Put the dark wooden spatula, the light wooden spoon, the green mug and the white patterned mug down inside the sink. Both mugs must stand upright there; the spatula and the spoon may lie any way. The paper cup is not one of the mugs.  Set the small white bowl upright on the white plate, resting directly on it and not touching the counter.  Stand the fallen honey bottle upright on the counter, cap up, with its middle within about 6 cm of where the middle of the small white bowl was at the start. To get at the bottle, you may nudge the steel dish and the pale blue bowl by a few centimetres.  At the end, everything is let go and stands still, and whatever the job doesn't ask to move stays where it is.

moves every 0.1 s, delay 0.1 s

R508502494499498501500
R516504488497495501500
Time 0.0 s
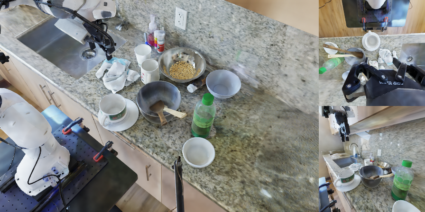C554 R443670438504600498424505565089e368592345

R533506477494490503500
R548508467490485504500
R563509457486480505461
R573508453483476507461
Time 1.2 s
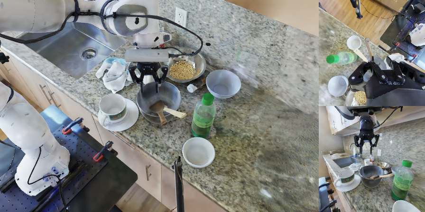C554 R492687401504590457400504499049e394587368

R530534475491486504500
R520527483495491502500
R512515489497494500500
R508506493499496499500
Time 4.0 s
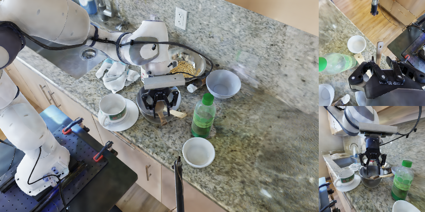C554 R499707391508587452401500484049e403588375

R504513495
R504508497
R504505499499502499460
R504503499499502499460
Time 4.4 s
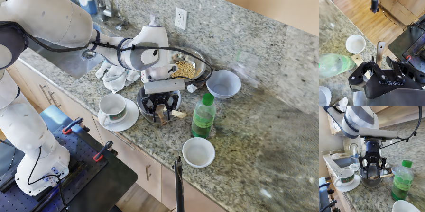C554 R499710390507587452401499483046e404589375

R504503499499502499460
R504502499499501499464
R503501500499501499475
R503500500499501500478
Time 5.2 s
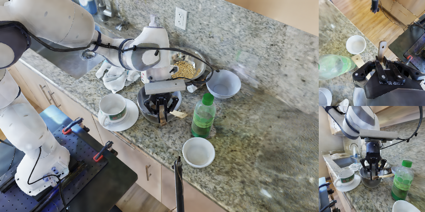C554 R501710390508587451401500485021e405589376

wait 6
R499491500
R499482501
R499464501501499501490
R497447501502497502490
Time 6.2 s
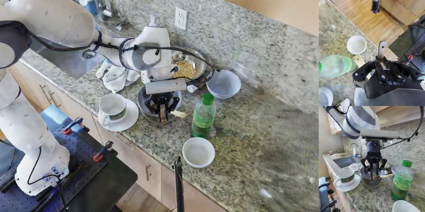C554 R502708390508587451401501485021e404589375

R494435503504495503490
R490431505506494504490
R487449507506495504490
R485469507505497504490
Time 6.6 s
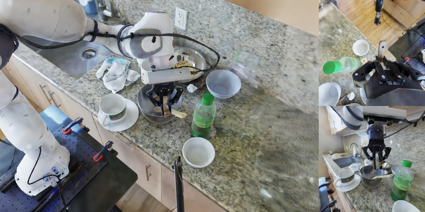C554 R504691389510588453402502482021e399588371

R485487507503498504490
R486496507502498504490
R487498507501498504490
R487498507501498504490
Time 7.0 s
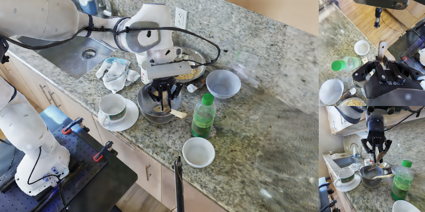C554 R503688389510588454402501481021e397587368

R489498506501498503490
R492497504
R495497501
R497498500
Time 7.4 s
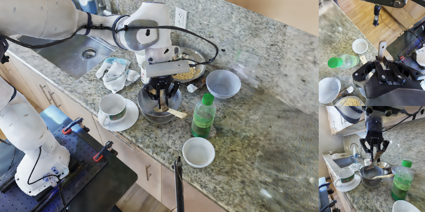C554 R501688391508589455402499480021e396587368

R498500499
hold
hold
hold
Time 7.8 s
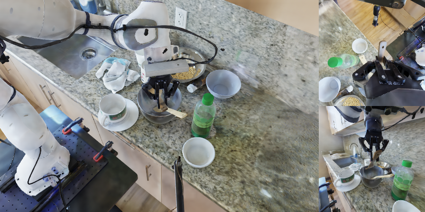C554 R500688391508589455402498480021e395587367

hold
hold
R502500500
R502500500
R502500500
R502500500
R502500500
R502500500
R502500500
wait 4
R500483501502499501490
R499466504503498502490
R497443510506495503490
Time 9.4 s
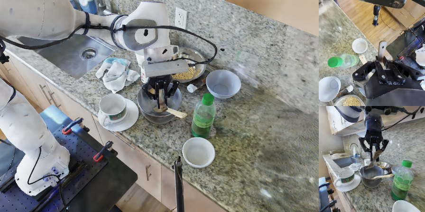C554 R500686391509589456402499479021e394587366

R492426516507493505490
R487424525508492505490
R483429532508491506490
R479448540507491506490
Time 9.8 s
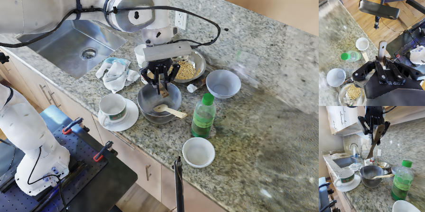C554 R499665396509593464404499473021e390587362

R477463546506492506490
R474485554505492507490
R472501559505491507490
R468521564507490508490
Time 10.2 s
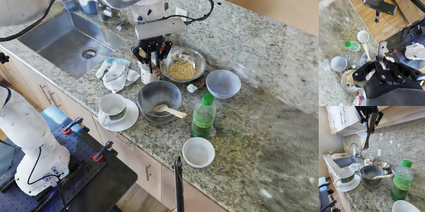C554 R491657410509596472406498465021e388587361

R466535567508489508490
R466549566509489507490
R466558564509489507490
R464562561509488507490
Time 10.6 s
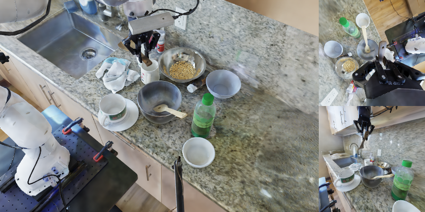C554 R481668430505598482411496455021e389586364

R463564558510488507490
R461564556510488506490
R460564555510488506490
R455561553510488506490
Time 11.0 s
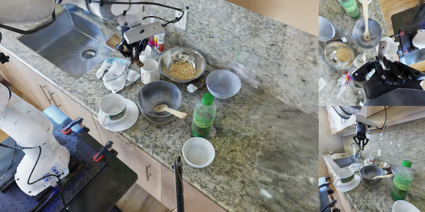C554 R470687447501600493416496445021e391587368

R451559552509489506490
R446545546508489506490
R442533540508490505490
R438511530508491505490
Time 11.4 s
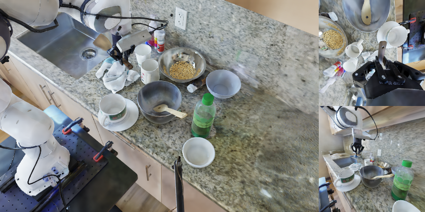C554 R455702461495600501422497437021e392587372

R434493522508491504490
R429471513508491504490
R424456506509491504490
R420447502507492504490
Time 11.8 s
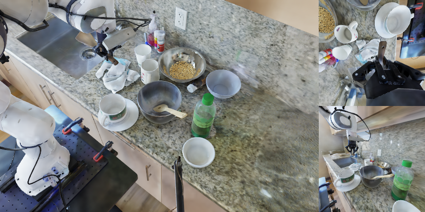C554 R436698469491599508428499431021e388587367

R418445500505494503490
R418454507502497502490
R419466515
R424488528
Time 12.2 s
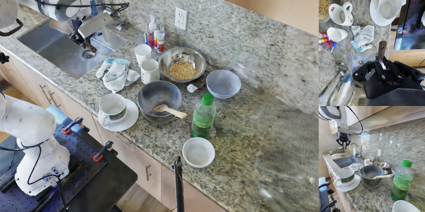C554 R413682472490599513432503427021e382587355

R429505538498501502490
R437522550498501502490
R443534561498501502490
R449546567497501503490
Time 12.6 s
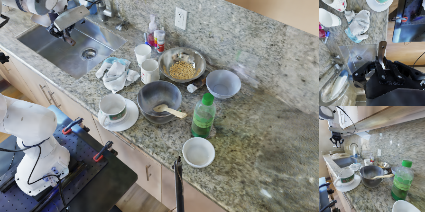C554 R393684481490598514432504427021e381587360

R451554570497502503490
R455560571497502503490
R457563571497501503490
R461566569497501502490
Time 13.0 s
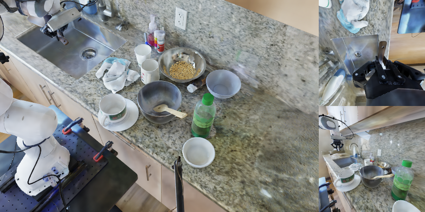C554 R379699498488598514431502427021e384588380

R464568568
R466572566
R467575564
R468578561
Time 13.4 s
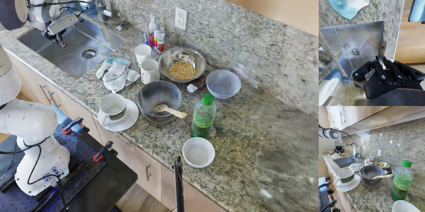C554 R369718514488598513431501428021e387596404

R470580559
R473584556
R476586554
R479590550
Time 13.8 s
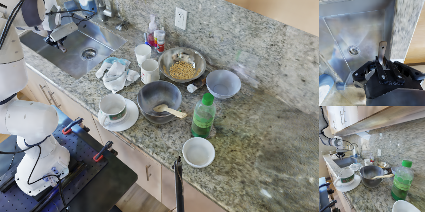C554 R361740528487598512431500428021e387610424

R481592547
R484594540
R486595536
R490587528
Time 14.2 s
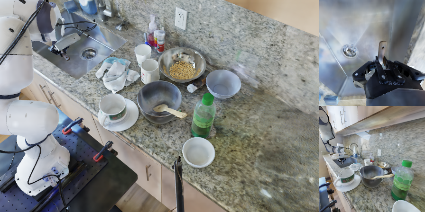C554 R356765537487598511431499428021e385629439

R492578523
R494561518
R496547514
R496535511
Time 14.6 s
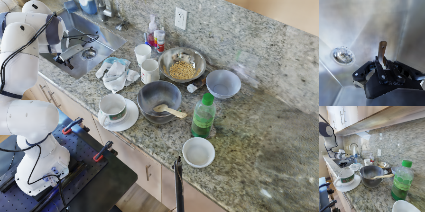C554 R355785540486598511431499428021e383645446

R497529509
R497520507
R497514506
R497510505
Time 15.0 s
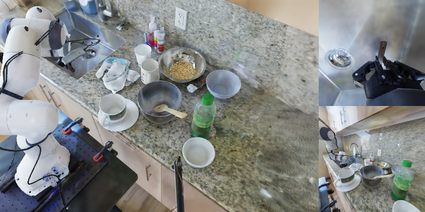C554 R355790541486598512431499428021e383651447

R497508504
R497507503
R497508501
R498507501
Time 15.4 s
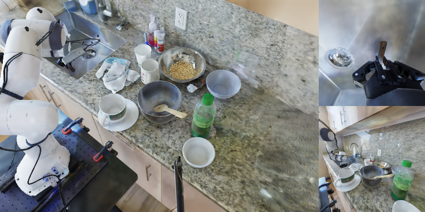C554 R354790542487598512431500428022e383653448

R499506500
R500503500
hold
hold
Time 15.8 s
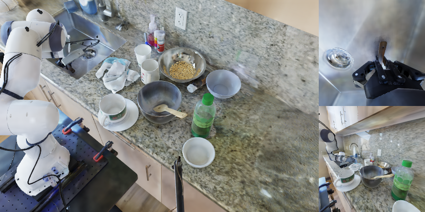C554 R354792542488598512431500428022e382654448

R501498499
R500498498
R500499498
R500499498
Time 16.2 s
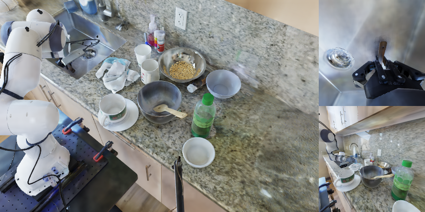C554 R354792543488599512431500428022e382654448

R500498498
R500498499
R500498499
R500498499
R500498499
R500498499
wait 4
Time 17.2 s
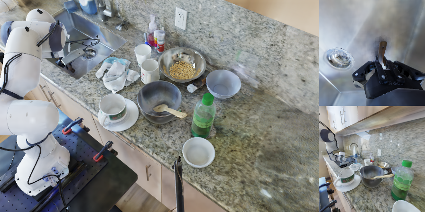C554 R354792543488599512431500428022e382654448

hold
hold
R500500499500500500524
R500500499500500500524
R500500499500500500524
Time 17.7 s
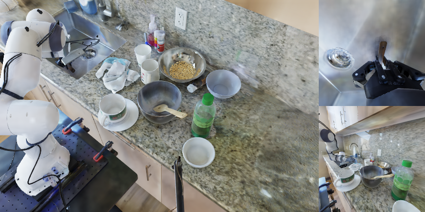C554 R354792543488599512431500428030e382654448

R500500498500500500515
R500501498500500500506
hold
hold
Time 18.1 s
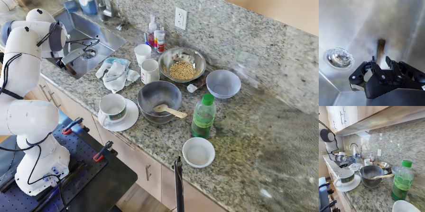C554 R354792542488599512431500428045e382654448

hold
hold
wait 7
R501489500
R503479498
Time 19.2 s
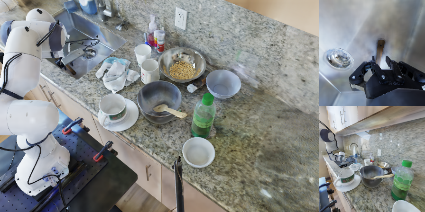C554 R354792542488599512431500428045e382652447

R507459493
R512442488
R522429477499500500508
R529422466498500500508
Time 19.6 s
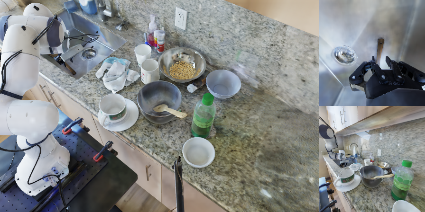C554 R357779543488598514430502428048e384642444

R539424453495500499506
R545428443493500498500
R549435437492499497500
R551440434493499497500
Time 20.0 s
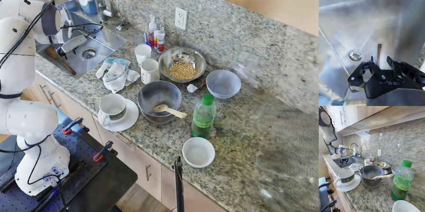C554 R371758533491599511428501431054e390623435

R553446433493499497500
R554450433493499497500
R555454433492499497500
R555456434492500497500
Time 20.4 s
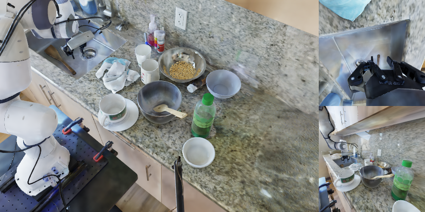C554 R392742514497600504426500433054e395606419

R556458435493500497500
R557459436493500497500
R558460437493500496500
R558461438493500496500
